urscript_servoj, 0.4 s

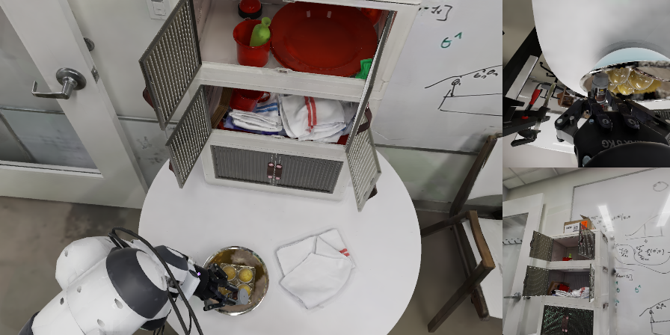R joints 57 59 -20 -116 -27 136 145, 392 114 93, -1 -76 -65, 98 14 -17, 32. Camera 120 6 1315, 49 10 -87, 21 -98 0
servoj([0.9942, 1.0371, -0.3466, -2.0254, -0.4787, 2.3783, 2.5363])
rq_move(161)

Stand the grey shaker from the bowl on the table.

servoj([1.1373, 0.8702, -0.3729, -2.1424, -0.6253, 2.2724, 2.3881])
rq_move(254)
